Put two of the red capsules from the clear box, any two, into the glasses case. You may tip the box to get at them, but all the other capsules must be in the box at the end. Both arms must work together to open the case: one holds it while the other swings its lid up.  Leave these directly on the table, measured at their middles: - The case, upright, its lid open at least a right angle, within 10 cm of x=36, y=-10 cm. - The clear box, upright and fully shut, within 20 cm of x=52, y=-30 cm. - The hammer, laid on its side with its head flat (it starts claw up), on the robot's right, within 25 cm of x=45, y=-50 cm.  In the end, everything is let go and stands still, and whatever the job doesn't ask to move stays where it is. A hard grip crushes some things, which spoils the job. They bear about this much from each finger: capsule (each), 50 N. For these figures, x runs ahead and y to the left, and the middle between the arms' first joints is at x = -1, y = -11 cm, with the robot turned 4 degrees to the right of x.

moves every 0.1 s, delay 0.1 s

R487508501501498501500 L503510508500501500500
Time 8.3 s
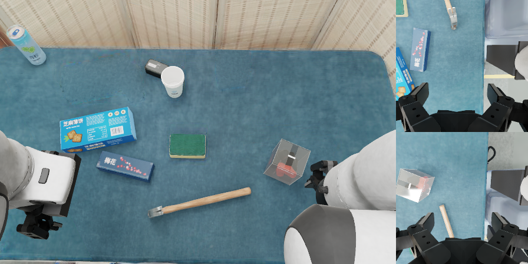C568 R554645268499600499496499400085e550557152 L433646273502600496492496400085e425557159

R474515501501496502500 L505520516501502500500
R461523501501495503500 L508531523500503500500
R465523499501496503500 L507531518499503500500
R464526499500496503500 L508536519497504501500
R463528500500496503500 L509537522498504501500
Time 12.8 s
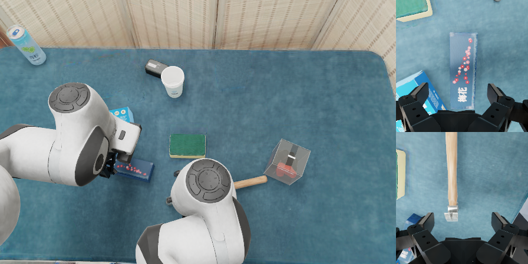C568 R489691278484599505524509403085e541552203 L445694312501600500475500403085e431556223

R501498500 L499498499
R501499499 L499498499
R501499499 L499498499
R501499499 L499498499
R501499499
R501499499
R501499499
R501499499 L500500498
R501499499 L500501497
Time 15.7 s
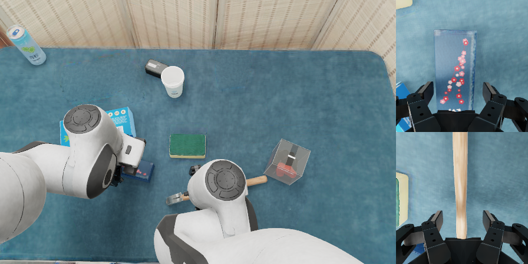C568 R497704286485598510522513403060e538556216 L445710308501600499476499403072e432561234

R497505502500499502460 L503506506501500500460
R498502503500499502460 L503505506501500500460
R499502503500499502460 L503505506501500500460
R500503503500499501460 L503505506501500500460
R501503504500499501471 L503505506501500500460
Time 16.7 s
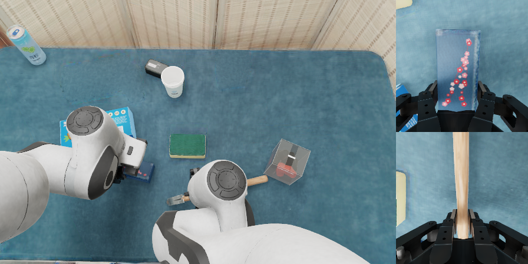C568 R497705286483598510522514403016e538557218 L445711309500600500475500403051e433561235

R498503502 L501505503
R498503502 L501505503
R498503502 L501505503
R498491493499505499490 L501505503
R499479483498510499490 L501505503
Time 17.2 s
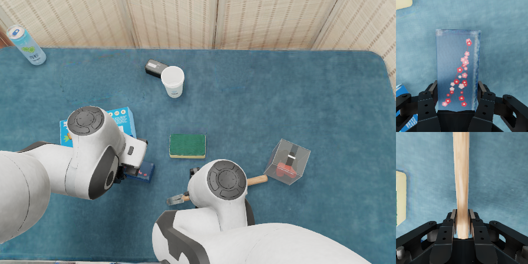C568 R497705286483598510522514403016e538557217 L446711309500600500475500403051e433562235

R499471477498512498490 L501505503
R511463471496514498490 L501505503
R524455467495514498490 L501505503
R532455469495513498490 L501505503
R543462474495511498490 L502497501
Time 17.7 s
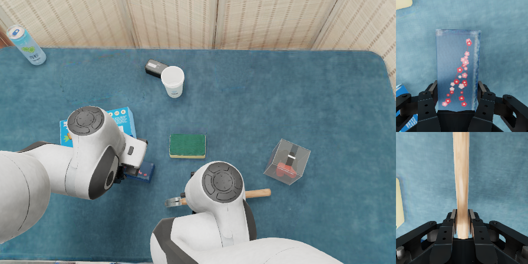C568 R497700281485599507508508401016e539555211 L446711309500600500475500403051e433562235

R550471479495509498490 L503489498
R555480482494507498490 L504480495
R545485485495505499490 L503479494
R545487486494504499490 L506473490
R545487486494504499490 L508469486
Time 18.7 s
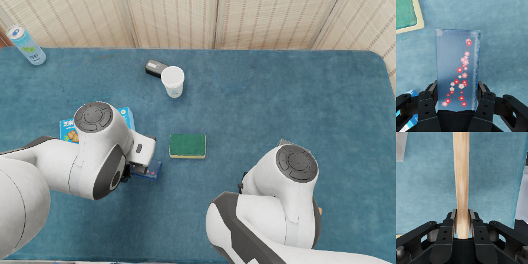C568 R528695278487599494493493400016e549551200 L453703308500600501476501403051e434558228

R537483488494502500490 L517486477499499500490
R538483489494503500490 L517486477
R539483490494503500490 L518486477499498500490
R543483489493503500490 L520486477
R535484490494502500490 L515486479
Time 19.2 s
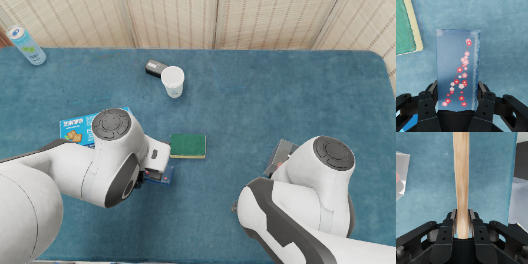C568 R543694276486598487488486402016e552551200 L462702304501600501478501403051e436557226

R537486491493503501490 L516486479
R539487491491503501490 L517486478
R544488491489503501490 L520486477499498501490
R537491493490502500490 L514487479
R538494496487501501490 L513491480
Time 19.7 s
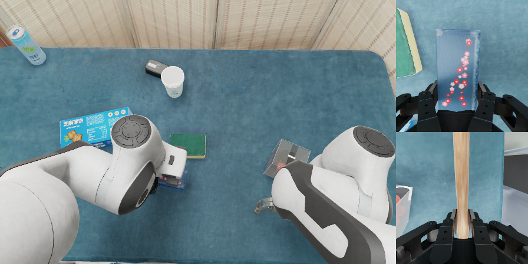C568 R558691275484597480484477404016e555551201 L472702300501600501479501402051e439557225

R540496496483500502490 L512496481
R540497497482500502490 L511499482
R545499500478500503490 L507509485
R547500501475499504490 L502520489
R547500502472498505490 L498519493
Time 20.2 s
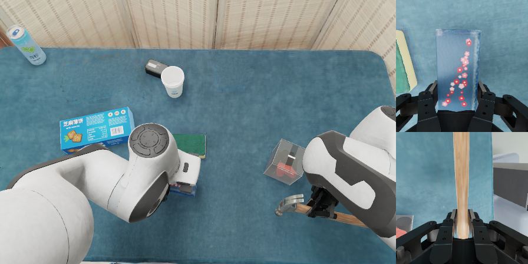C568 R573692274481591463483460410016e558555213 L479703296501600500480501402051e441557224

R546501504471498505490 L496514495
R545502505470497505490 L495507497
R545502506470497505490 L495500499
R539507505473497504490 L495496500
R533510505477498503490 L495495500
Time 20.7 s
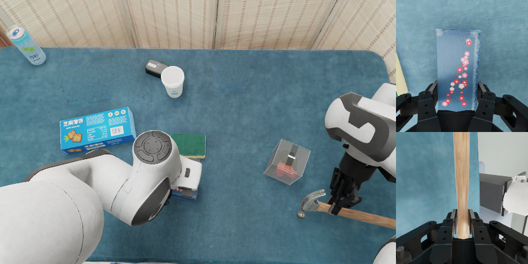C568 R588696276476572435489432428016e564569237 L479708294501600500480500402051e442559228

R527509503482498502490 L496495500
R519500501487498501490 L496495499
R513495499491498501490 L497495499
R508490498494499500490 L497495499
R505487497495499500490 L498496498
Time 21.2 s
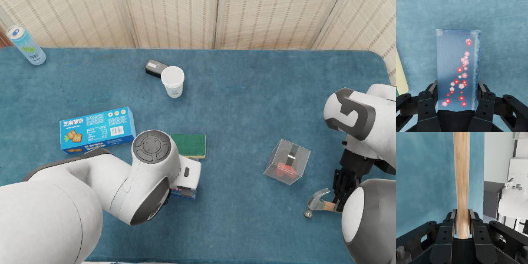C568 R595706278476560424492421440016e569585252 L478708295500600500480500402051e442559228

R504486496496499500490 L497497498
R504487496496499500490 L497498497
R504490496497500499490 L497500497
R504493496497500499490 L498500497
R504495496497500499490 L500500498
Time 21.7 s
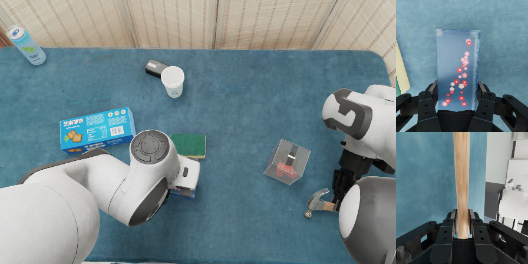C568 R595707278476559423492420440016e569587253 L478707294500600500480501402051e442559227

R504495496497500499490
R504495496497500499490
R504495496497500499490
R504495496497500499490
R504495496497500499490
R504495496
R504495496
R504495496
R504495496
R504495496498500499524 L500504501
R504495496498500499524 L500508501
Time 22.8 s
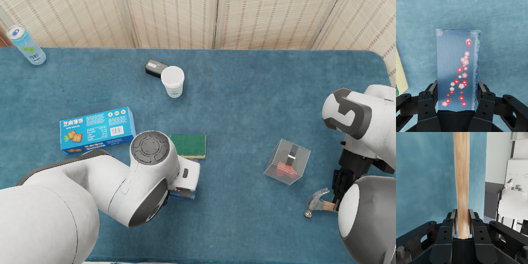C568 R595708278476559423493420441016e569587253 L478707294500600500480500402051e441558227

R504495496498500499524 L500512501
R504494496498500499515 L500515501
R503492499 L500515501
R502491500 L501515501
R504483511 L501514502500499499524
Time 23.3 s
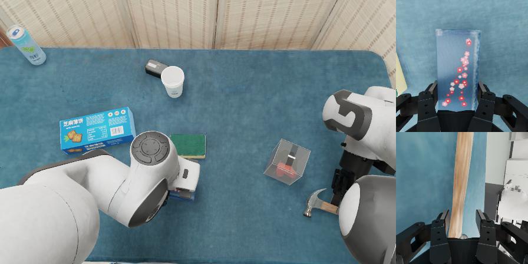C568 R596708277476558422493419442040e569588253 L478707293500600500479500402051e441559227

R505475523 L501513503500499499524
R498466523505500497500 L492505506499499492524
R490461519511500496500 L482498508498499485518
R486467509511500496500 L481497507497499485506
R478465496515500495500 L473494506497499484500
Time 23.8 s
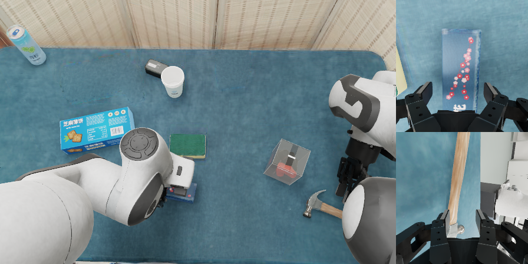C568 R598699284477561424491421439040e569585251 L476708295507600498479499402075e439559228

R471467485518501494500 L474490504497499483500
R469471479518501494500 L480489500497500484500
R464469474519501494540 L479489499497500483500
R462468472520500494540 L479490499496500482500
R465472474519500494540 L482492500497500483500
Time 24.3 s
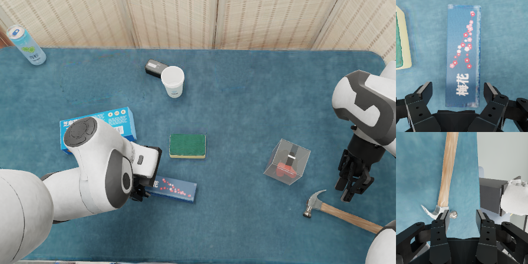C568 R591687284481576438487435425046e564568236 L465706297527596494480499402075e431558228

R460475475520500494532 L482495503497500482500
R455478477521500494520 L483497506497499480500
R456483479519500495507 L486499508497499481500
R452490482518500495500 L487502510497499481460
R449497486518501495500 L489505512497499480460
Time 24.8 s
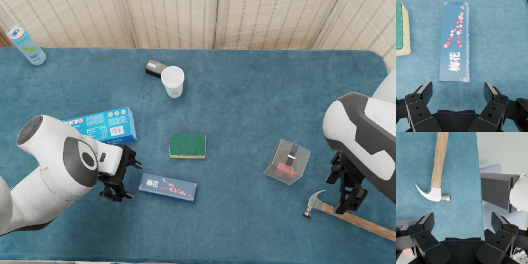C568 R579678279487589456484454413085e558554213 L455703296545588489479499402074e424558228

R446502489517501495500 L489508513496499479460
R458504489513501497500 L495509513497498483460
R457507491512501498500 L497511513498498483460
R457509495512501499500 L500511513498498482466
R451512497513502499500 L501511512498498480476
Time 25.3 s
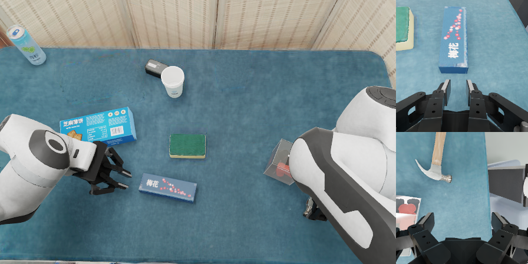C568 R564677278493595471483470406085e555550198 L448704297560578485478498402017e416561233

R458510496510502500500 L501510512498498484491
R455510495510503500500 L505512512498497483500
R453510496511503501500 L510513511498497482500
R449510497513503500500 L514514510498498480500
R458508495510503501500 L513513510499498484499
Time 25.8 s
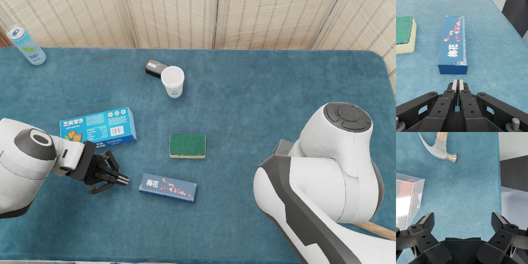C568 R550681280497598482483482403085e552550195 L447706297573566482478498402001e409566239

R457508493510503501500 L510511511500497488499
R456508495511503501500 L508507512501497492499
R452510496512503500500 L507504511501497494499
R461508494510503501500 L506501511501497495499
R460509493510502501500 L506501510502497495499
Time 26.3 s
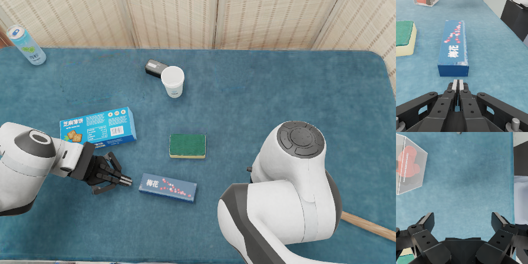C568 R534684282499600494482494402085e550550194 L449708297578560481478498403001e405571243

R460509495510502500500 L505503508501497496499
R456511496511503500500 L503505504501498497499
R466510495509502500500 L502505502
R465513496509502499500 L501503501
R464515499509502498500
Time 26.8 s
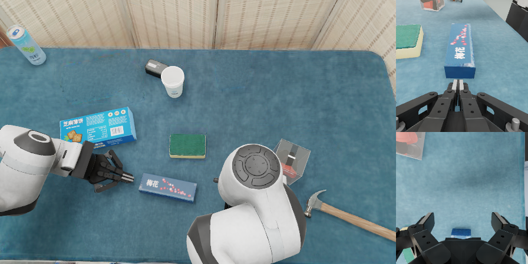C568 R519686282500600506482506402085e547550193 L450709299581557484481501402001e404572244

R459518500510502498500
R466517499508501500500 L501498500
R465517501507501500500 L501498499
R464516505508501500500 L500498499
R461515508509502500500 L499498499
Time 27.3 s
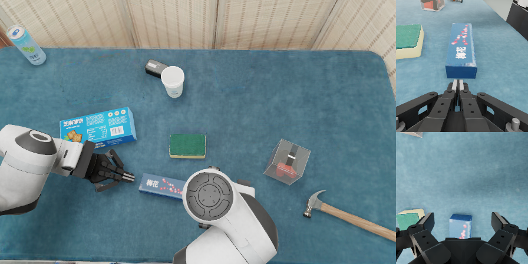C568 R505689282505598518483518403085e544551198 L450709300581556484480501402001e404573245

R465513507506502501500 L499498499
R467513507504502502500 L499498499
R471512508504501502500 L499498499
R474512507504501502500 L499498499
R476512504503501502500 L499498499
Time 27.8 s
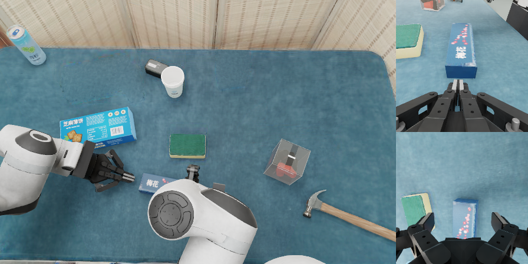C568 R494691286507596528483529406085e541553205 L450709300581556484480501402001e404573245

R478511501 L500498499
R481510499501501502500 L500498498
R483509498 L500499498
R486508497501501500500 L500499498
R487508497 L500500497
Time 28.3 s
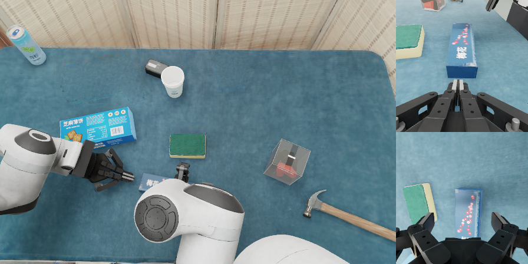C568 R488693288506595532482532407085e540554211 L450709300581557485480501402001e404573245

R487508497 L501500497
R490508497 L501500497
R493508496 L500500498
R495507496
R497507495
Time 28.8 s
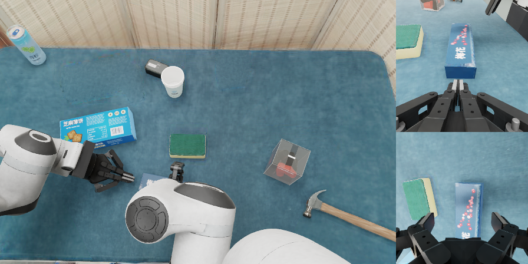C568 R485693289507594533483533407085e539555213 L450709299581557484480501402001e404573245

R497507494
R497506494
R498506495
R499504497
R500502499
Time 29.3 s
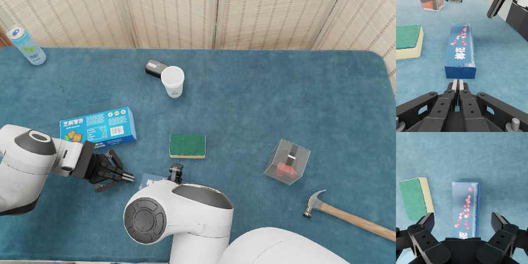C568 R484695288507595532482533407085e539555213 L450709299581557484480501402001e404572244

hold
hold
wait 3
R500509502 L509503496500501500499
R501519505 L517506493500502500499
R501526506500501501500 L517506494
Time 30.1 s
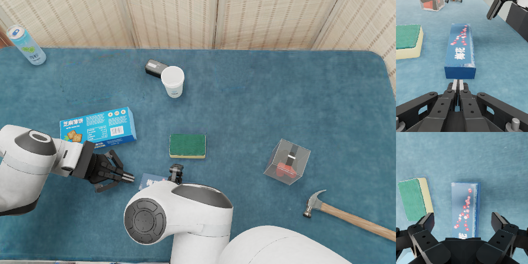C568 R485696288507594533482533407085e538556215 L451709299581557484480500402001e405572244

R499529506 L513505497
R496527506 L507505500
R495519505 L503504502
R494515504 L501503502
R494511504 L501503501
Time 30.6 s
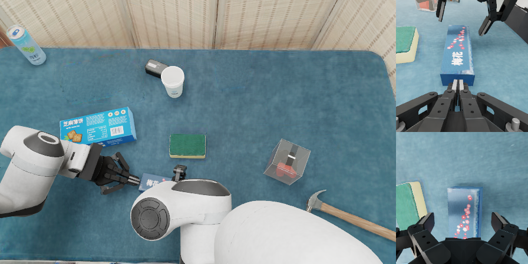C568 R486704290509594532481533408085e537560223 L454710298580557483479500402001e406572245

R495510503 L501502500
R495510502 L501502500
R496510502
R496510502
R496508502
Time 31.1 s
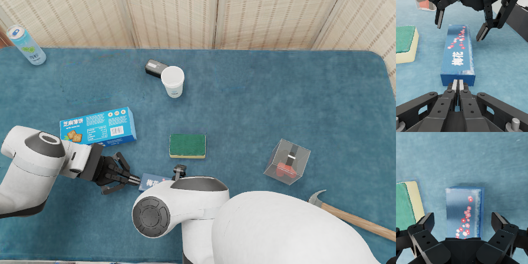C568 R486708291509594533481534408085e535562226 L455710298580557483479500402001e406572245

R495506501
R495503501e495502502
R495501500e495501500
R495500499
R495500499
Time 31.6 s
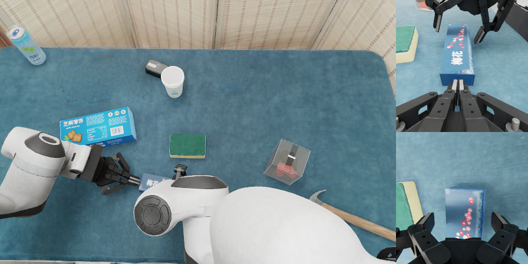C568 R486710292508594533482534408085e534563228 L455710297580557483479501402001e406573245

R496500499
hold
hold
hold
hold
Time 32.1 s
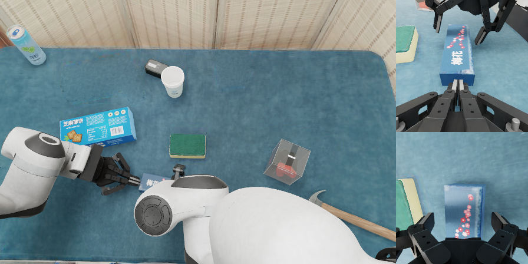C568 R485709292507594532481533408085e534563227 L455710297581557483479501402001e406573245

hold
hold
hold
hold
hold
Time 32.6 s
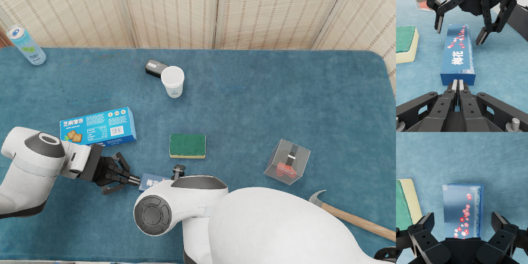C568 R485710291507595532480533408085e534563228 L455710298581557483479501402001e406573245

hold
hold
R501500500500500499460
R501500500500500499460
R501500500500500499460
R501500500500500499460
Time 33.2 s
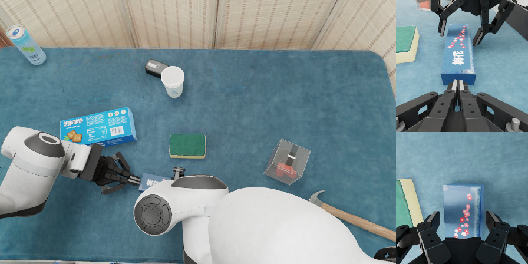C568 R485710291507595532481533407062e534563228 L455710298581557483479501402001e406573245

R501500500500500499460
R501500500500501499460
R501500500501501499460
hold
hold
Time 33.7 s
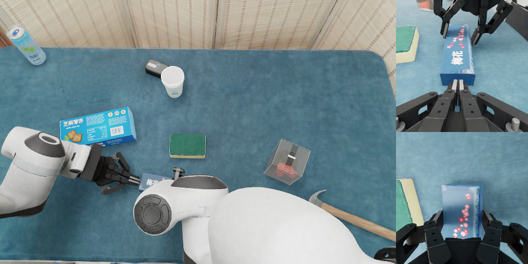C568 R485710291507595532481533407056e534563227 L455710298581557483479501402001e405573245

hold
hold
L503500499
L506500498
L510500497
L512500497
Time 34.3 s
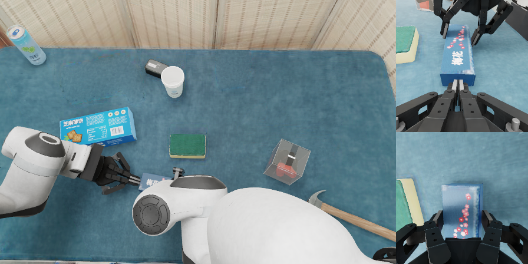C568 R485710291507594532481533408056e534563227 L455710298581557483479501402001e405573245

R501499499495500502490 L512500497
R501498499489500503490 L512500497
R500497498484500504490 L511500496
R499497497483499505490 L510500495
R499497497483499506490 L510500495
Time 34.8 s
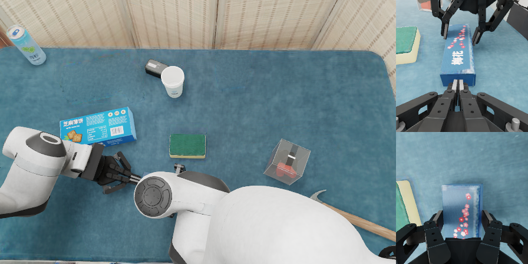C568 R485709291507598521479522405056e536563228 L456710298581557484479501402001e406573246

R497497498483499506490 L508501495
R494497500483498507490 L505501495
R492497501482498507490 L502500496
R490497503482499508490 L500500497
R490497504482499508490 L499500498
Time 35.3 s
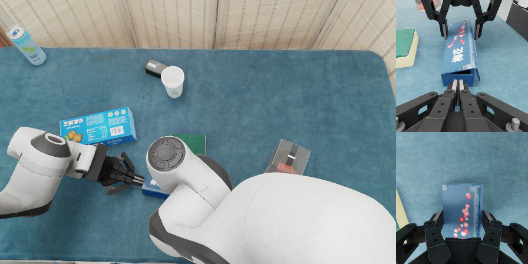C568 R487707290503600497478498402055e542564231 L458710298581556483479501402001e406573246

R490497505482499508490 L499500498
R489496505482499508490 L499500497
R489496505482499508490e513519524 L499500497
R489496505482500509490e512520525 L499500498
R489497505488500507490 L499499498
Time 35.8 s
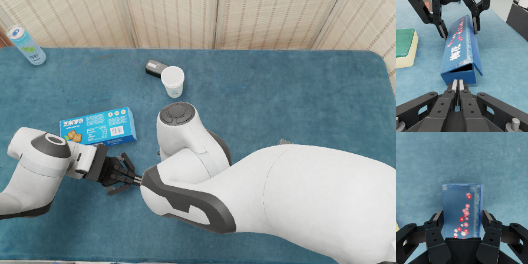C568 R488706290498596474479474406055e547568237 L458711297581556483479501402001e406573246

R489499506493500506490 L499499499
R489499505497500505490 L497499499500500501540
R489499504499500504490 L495499499500500501540
R489499504500500504490 L495499499500500501540
R490499505500500504490 L496499498499501500540
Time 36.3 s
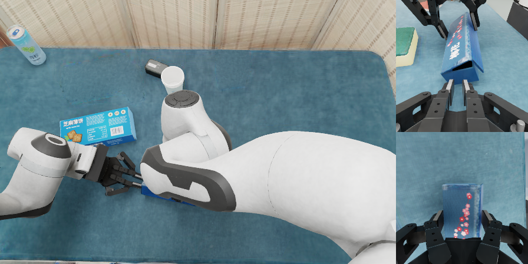C568 R487705290496594465480465409055e549571241 L458711298580557483479501402021e406573246

R492499506501501503490 L497498498499501500540
R494499507501501503490 L497498498499501500533
R496499508501502502490 L497497498499501500520
R499499508 L497497497499501499508
R501498507 L500498497
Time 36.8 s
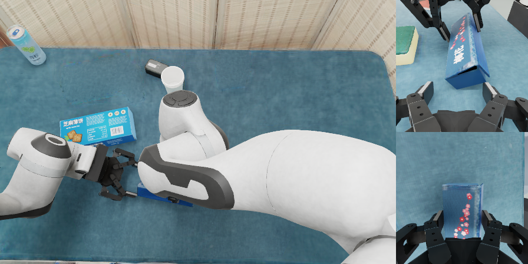C568 R485706290494593464481463409055e549571242 L458711298580557484479501402072e406573246

R502498505 L503499496
R502498502 L505500495
R503499499 L506502497
R504500496 L503501500
R504500496 L502501501
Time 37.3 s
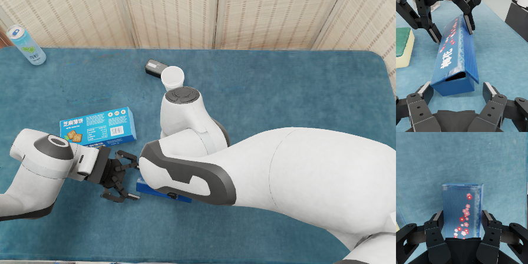C568 R484705292492593465481464409055e549572243 L459712296580557482478500402072e407573246

R504500496
R504500496 L499501502
R504500496 L499501503
R504500497 L498500504
R503500498 L498500504
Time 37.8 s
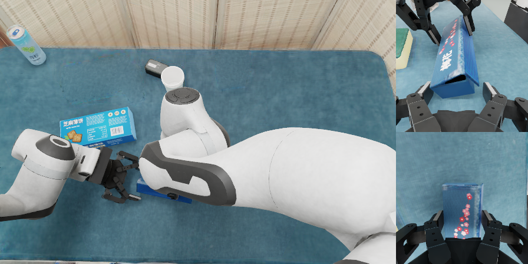C568 R484705292492593465480464409055e549572243 L460712295580557481478500403072e407573246

R503500498 L498500504
R503500498 L498500504
R503500498 L498500503
R503500498 L498501503
R503500498 L498500503
R503500498 L498500503
